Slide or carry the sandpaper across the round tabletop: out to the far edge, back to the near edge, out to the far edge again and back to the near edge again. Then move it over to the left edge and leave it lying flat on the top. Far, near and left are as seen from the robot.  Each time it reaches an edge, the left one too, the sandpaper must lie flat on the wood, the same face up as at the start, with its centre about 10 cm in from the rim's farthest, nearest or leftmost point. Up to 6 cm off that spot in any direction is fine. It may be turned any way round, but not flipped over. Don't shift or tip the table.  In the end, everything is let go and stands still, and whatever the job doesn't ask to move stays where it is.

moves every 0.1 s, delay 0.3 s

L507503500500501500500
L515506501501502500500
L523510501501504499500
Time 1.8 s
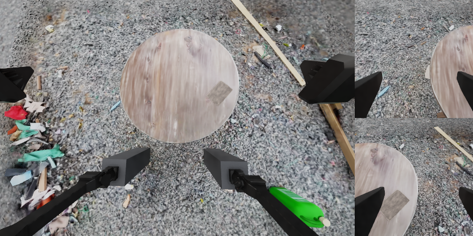C582 R570548287498563577600499503086 L405550286499564577600500502087

L526511501501504499500
L531513500502505500500
L534515500502505500500
L538516501502506499500
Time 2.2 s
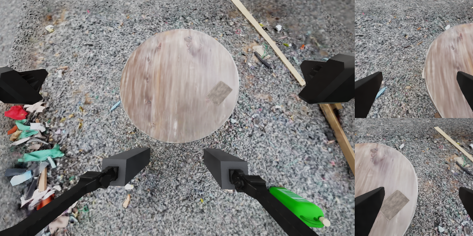C582 R570548287498563577600499503086 L412553287502564577600499498087

L542517502502506499500
L545519501503507499500
L547520501503507499500
L550521501503508499500
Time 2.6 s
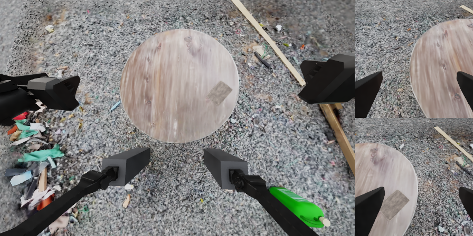C582 R570548287498563577600499503086 L426559287509562578599499490087

L553522501503508499500
L555523502503508499500
L555524502503508499500
L556524502503509499500
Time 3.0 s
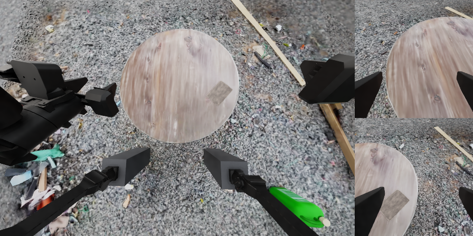C582 R570548287498563577600499503086 L446568288518559579598499479087

L557524501502509499500
L557524501503509499500
L557525502503509499500
L557525502503509499500
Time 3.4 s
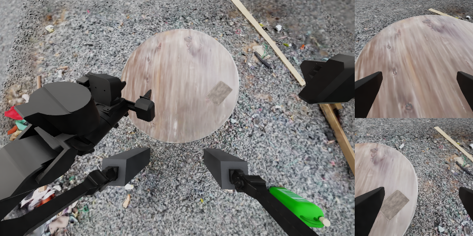C582 R570548287498563577600499503086 L466577288526556579595499469087

L556524502503508499500
L555522501503508498500
L554522501503509498500
L551520502503508499500
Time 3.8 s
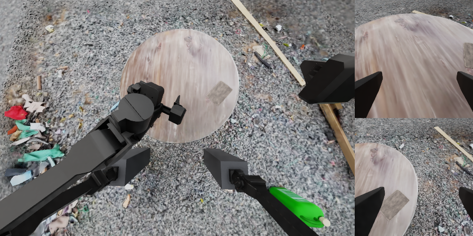C582 R570548287498563577600499503086 L491589289538553576590499456087

L550519502503508499500
L547519501502508499500
L545518501502507499500
L540517502502506499500
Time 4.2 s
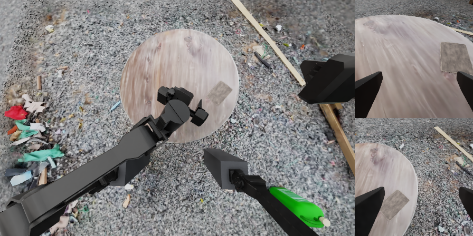C582 R570548287498563577600499503086 L512598290547549573584500446087

L538515502502506499500
L534514500502505499500
L530511501502504499500
L524509501502504500500
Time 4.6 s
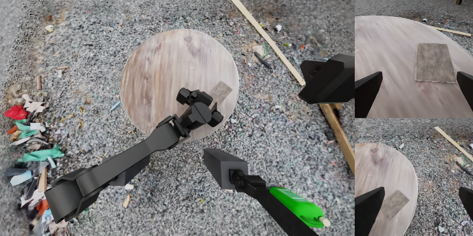C582 R570548287498563577600499503086 L530607291555547570579500438087

L520508501501503500500
L511504501
L504500501
hold
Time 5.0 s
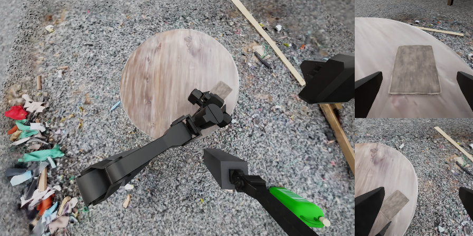C582 R570548287498563577600499503086 L541612291559545567575501434087

hold
hold
hold
L500504505
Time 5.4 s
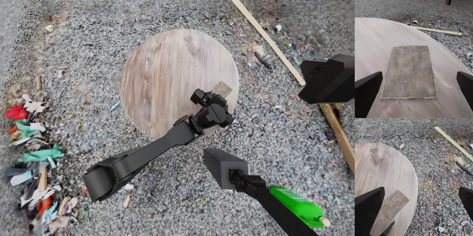C582 R570548287498563577600499503086 L543613291560545567574502433087

L499508510
L499510513
L500511512
L501510506
L500509502
L500508500
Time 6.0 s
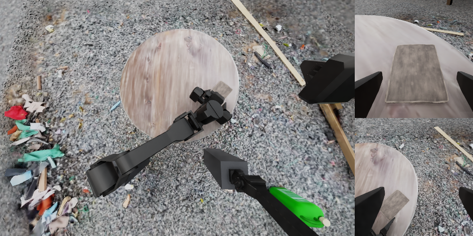C582 R570548287498563577600499503086 L542616295559545567574501433087

L500507500
L500506500
L500502500
L499502500500500500475
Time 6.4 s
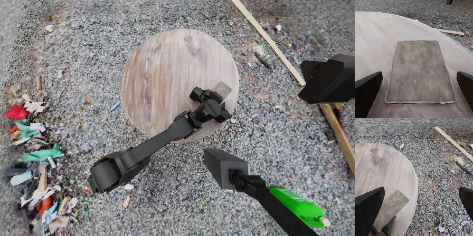C582 R570548287498563577600499503086 L542619296560545567574501433087

L500501500500500500475
L500502499500500500488
L500500499500500500491
L500501500500500500491
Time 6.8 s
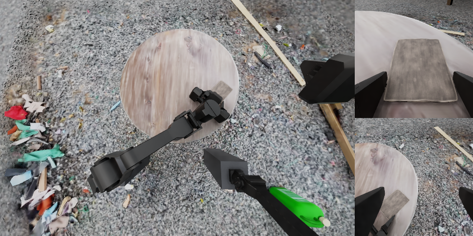C582 R570548287498563577600499503086 L542619296559544567575501433074

L500501500500500500491
hold
hold
hold
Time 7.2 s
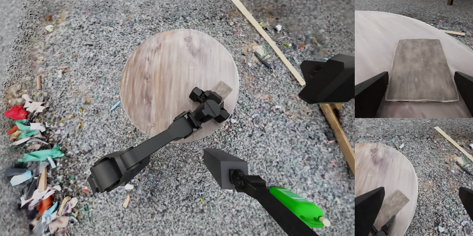C582 R570548287498563577600499503086 L542619296559544567575501433073

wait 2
L499496500
L499491501499500501490
L496491505
L494490508500499500490
L487494516501498499490
L482496522501497499490
L474498531501497500490
L470497536501496500490
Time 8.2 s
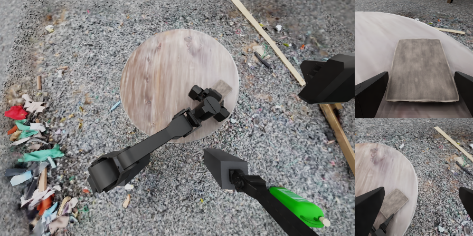C582 R570548287498563577600499503086 L540617298559546567575501433072

L467497539500496499490
L465497541500496499490
L465497542501496499490
L465496542501496499490
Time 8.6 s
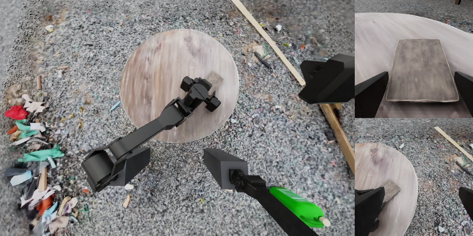C582 R570548287498563577600499503086 L530617310556545570578501437072

L465497542501496499490
L465497542501496499490
L465496542501497499490
L465496541500497500490
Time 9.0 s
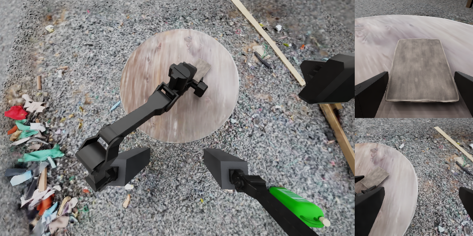C582 R570548287498563577600499503086 L515616327552544573581500442072

L467497540500495500490
L469497537501493499490
L474498530501494499490
L478499526500495499490
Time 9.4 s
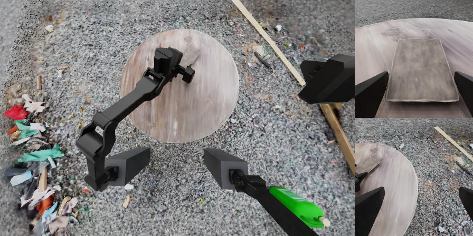C582 R570548287498563577600499503086 L501616343549544575584499446072

L485502518500496500490
L489504513
L495507506
L499507502
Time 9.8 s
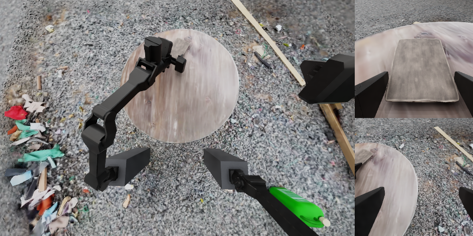C582 R570548287498563577600499503086 L491617354543544579588499453072

L499504501499499500490
L500502500497500501490
hold
hold
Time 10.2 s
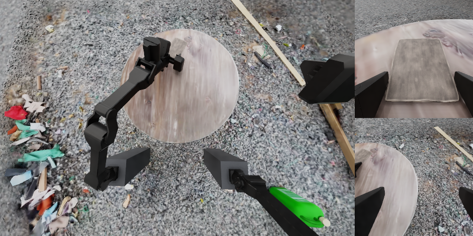C582 R570548287498563577600499503086 L489619357542543580589499454072

hold
hold
hold
hold
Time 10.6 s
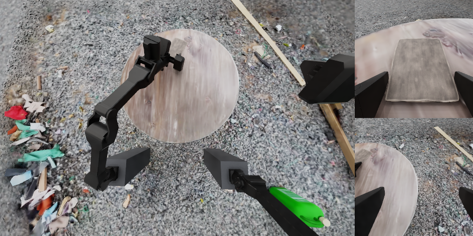C582 R570548287498563577600499503086 L489619357542545579589499454072

L500502500498500501490
L500503500497499502490
L500503500
L499503500
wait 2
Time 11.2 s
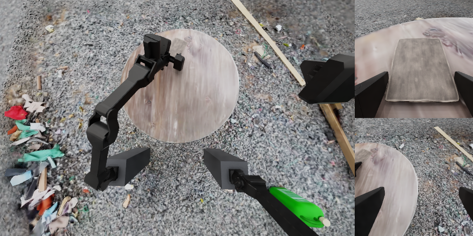C582 R570548287498563577600499503086 L489619357541547578589499454072

hold
hold
L501494499
L501486498
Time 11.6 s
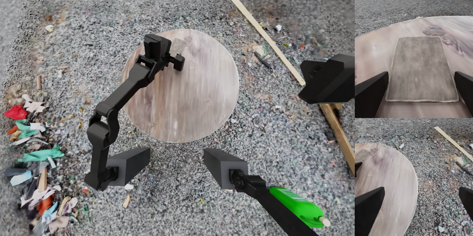C582 R570548287498563577600499503086 L489619357541548578589499454072

L500487494501501500490
L501489490
L501493480501502499490
L499495473
L500498461501503500490
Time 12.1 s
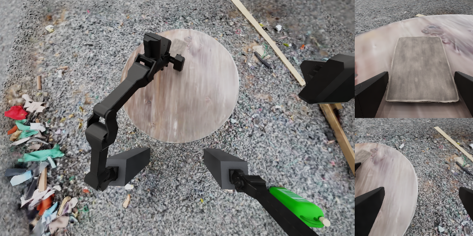C582 R570548287498563577600499503086 L489618355541549577589499454072

L500498454501504500490
L500497448501505500490
L500497446501505499490
L500496445501506499490
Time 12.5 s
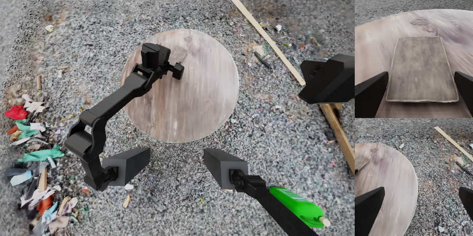C582 R570548287498563577600499503086 L489617342543549575587499451072

L500497445501506499490
L500497445501506500490
L500497445501507500490
L501497445501507499490
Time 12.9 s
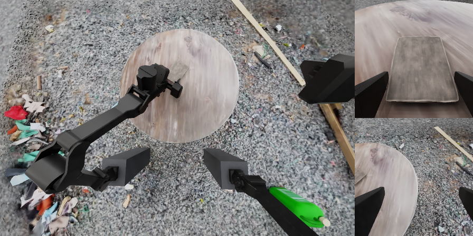C582 R570548287498563577600499503086 L490617320549549572583499444072

L501498444500508499490
L500497445501508499490
L500497444501509499490
L501497448501509499490
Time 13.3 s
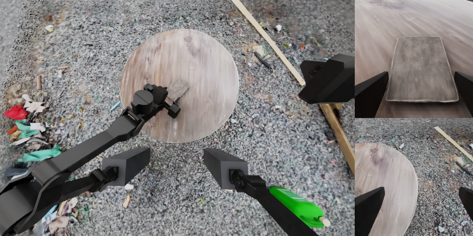C582 R570548287498563577600499503086 L490617300555549568578499437072

L501497451500509500490
L500498460500507500490
L500499467501506499490
L500501478501504499490
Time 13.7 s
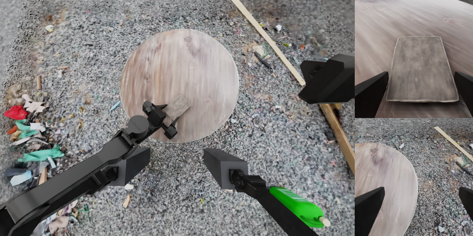C582 R570548287498563577600499503086 L490617275563549560569499428072

L501503485501503499490
L501505493
L500508498
L500505500499500500490
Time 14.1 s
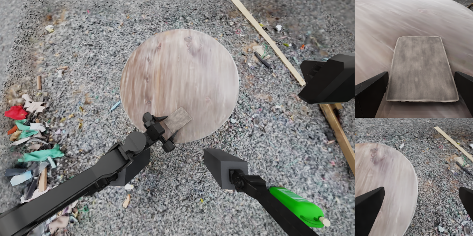C582 R570548287498563577600499503086 L491618263568550554563499422072

L501503501498500502490
hold
hold
L499502499
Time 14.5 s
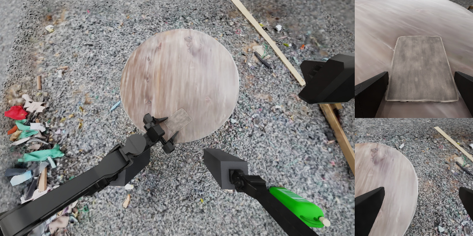C582 R570548287498563577600499503086 L491619262569548554562499422072

hold
L499502500
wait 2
L500502499
L500502499
hold
L499502500
L500494500
L500486501
L500486506500499500490
L500489512500498499490
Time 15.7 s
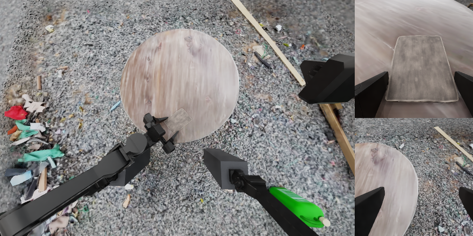C582 R570548287498563577600499503086 L491619262568549554562499422072

L501491524501495499490
L501495533501494499490
L500496545501492499490
L500495553501490499490
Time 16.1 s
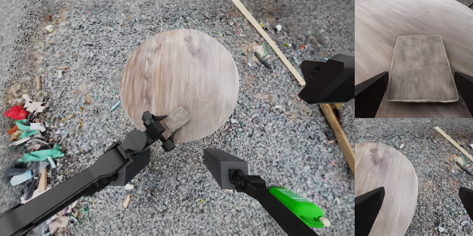C582 R570548287498563577600499503086 L490616265566552554564499423072

L500493559501490499490
L500494561501491499490
L499495563501491499490
L500494562501491499490
